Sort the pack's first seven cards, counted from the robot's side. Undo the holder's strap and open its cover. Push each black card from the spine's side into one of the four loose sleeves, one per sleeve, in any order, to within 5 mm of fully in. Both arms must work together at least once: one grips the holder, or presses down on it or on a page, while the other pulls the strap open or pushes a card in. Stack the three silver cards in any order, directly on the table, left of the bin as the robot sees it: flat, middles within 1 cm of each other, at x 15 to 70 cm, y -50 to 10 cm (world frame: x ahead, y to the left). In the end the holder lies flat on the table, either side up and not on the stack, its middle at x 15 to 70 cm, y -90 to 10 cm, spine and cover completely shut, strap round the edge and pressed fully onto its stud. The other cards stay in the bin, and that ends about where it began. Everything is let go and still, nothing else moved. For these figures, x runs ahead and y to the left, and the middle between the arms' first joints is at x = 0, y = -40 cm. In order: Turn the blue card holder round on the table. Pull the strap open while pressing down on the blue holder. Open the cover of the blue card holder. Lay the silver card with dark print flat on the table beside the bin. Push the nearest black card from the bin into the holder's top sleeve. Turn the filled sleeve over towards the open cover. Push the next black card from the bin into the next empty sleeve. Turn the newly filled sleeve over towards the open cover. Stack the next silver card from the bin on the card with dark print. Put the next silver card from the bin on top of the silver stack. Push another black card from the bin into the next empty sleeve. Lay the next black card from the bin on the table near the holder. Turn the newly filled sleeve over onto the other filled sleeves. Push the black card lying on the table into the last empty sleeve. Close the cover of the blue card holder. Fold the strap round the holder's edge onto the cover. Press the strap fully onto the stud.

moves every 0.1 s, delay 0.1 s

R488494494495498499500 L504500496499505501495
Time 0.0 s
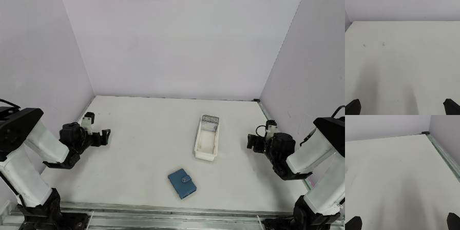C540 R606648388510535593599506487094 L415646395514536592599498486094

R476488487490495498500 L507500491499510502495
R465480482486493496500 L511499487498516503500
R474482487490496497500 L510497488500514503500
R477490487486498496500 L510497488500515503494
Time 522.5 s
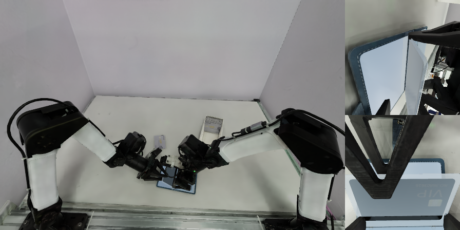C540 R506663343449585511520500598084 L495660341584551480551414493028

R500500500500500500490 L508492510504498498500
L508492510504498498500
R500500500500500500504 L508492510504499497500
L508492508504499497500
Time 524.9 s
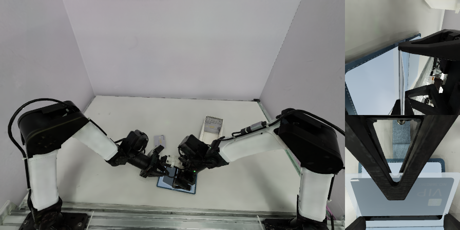C540 R506663343449586510520500598084 L498658343585551483550414490004

hold
R500500500500500500490
hold
R500500500500500500504
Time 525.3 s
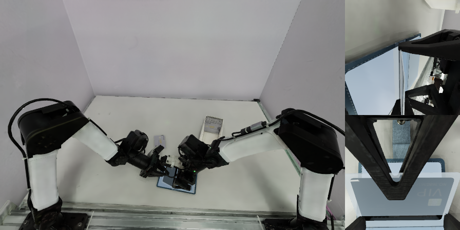C540 R506663343449586510520500598084 L498658343585551483550414490003

hold
hold
R500500500500500500490
R500500500500500500514
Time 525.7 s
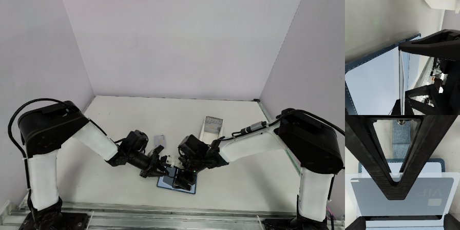C540 R506663343449586510520500598084 L498658343585551483550414490003

R500500500500500500511
R500500500500500500509
R500500500500500500508 L501498500
R500500500500500500508 L501498500
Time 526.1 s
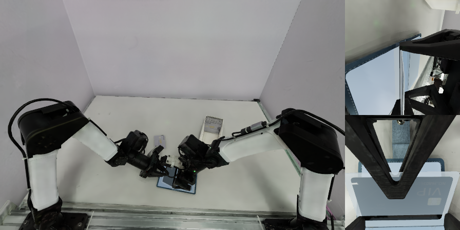C540 R506663343449586510520500598085 L498659343585551483550414491003

R500500500500500500508 L501498500
R500500500500500500508 L501498501
R500500500500500500508
R500500500500500500508
R500500500500500500508 L501498500
R500500500500500500508
R500500500500500500508
R500500500500500500508
R500500500500500500508
R501498500500500500508
R503495499500500500508
R505491499500500500508
R508487498500500500508
R512479497500499500508
R515473495 L500500502503501500497
R514472495502491499500 L499503502503501501514
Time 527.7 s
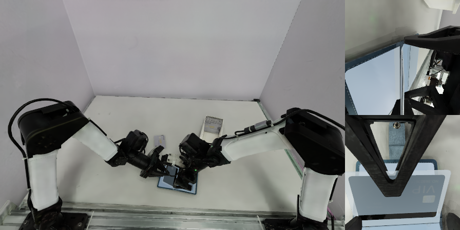C540 R507660343450586512521499598093 L499656343586547481547412493003

R512475494504484497500 L496506502503500503510
R513485494506477492500 L497507500502501503520
R513492495506474489500 L497508499501501503510
R512491496507472489500 L492506499500501502512
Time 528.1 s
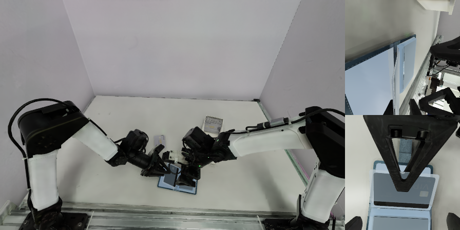C540 R508652343449586510507492599093 L499657344586548483547412490023

R512490495507471489500 L487505499499500501505
R514495494507471489500 L481507499
R515499494507471488500 L475509500
R515505494507471488500 L468509498497501501500
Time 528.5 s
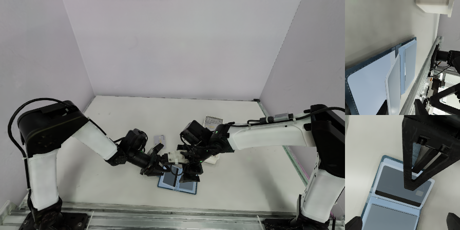C540 R509647342454588507478481596093 L496658347586549486548413489027

R515508495507470488500 L463507496497503500500
R514511496507470487500 L464506494496504500490
R514514496506471487500 L466506491495504500490
R515515496506471486500 L474506487495505501482
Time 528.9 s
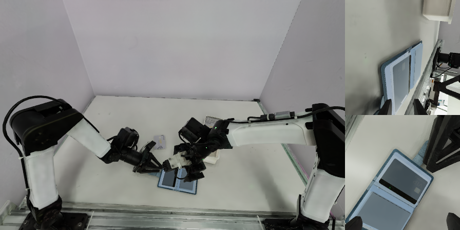C540 R509647342458591504453475585093 L487658350587548488547413488016

R516514496507471486500 L479507484494505501489
R516514496507471486500 L478505484494504501494
R515514496507473487500 L475504486494504501500
R514514496505478488500 L475503487493503501500
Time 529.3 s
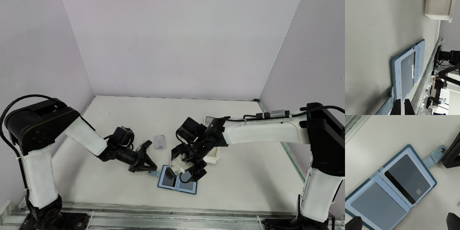C540 R510648342463593503435472571093 L483658351586549487547413487005

R515517496505478488500 L482503486493503500500
R514519496506476487500 L488504483493504500500
R512517495504481489500 L491505482493504500500
R511517494504480489500 L492505482493503501500
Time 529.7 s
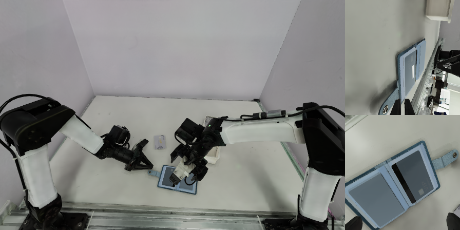C540 R512650343468595504422472556093 L481658351586549487547413487005

R511517493504480489500 L492505483493503501500
R511516493504481489500 L492505484493502501500
R511518494504479488500 L493504486493502500500
R512518494505478488500 L496502491495501500500
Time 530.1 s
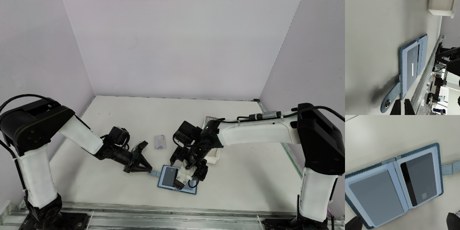C540 R513653342472596506412472539093 L479659348586549483548413490005

R512516494504480489500 L498500496
R512514494502485490500
R511512493500490491500
R511512493499494492500
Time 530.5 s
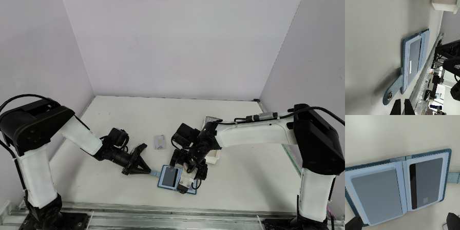C540 R513654342475596508407473527093 L479659347586548482547412491005

R511512493498496492500
R510511493497496493500
R510511493497497493500
R509510493497497494500
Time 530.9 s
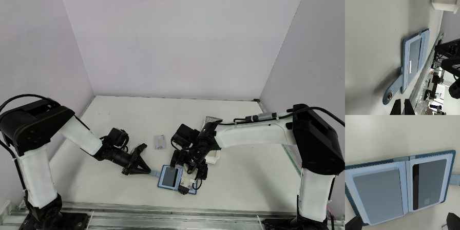C540 R514656342478597506406477525093 L479659347586548482547412492005

R507505495498498496500
R503501497
hold
hold
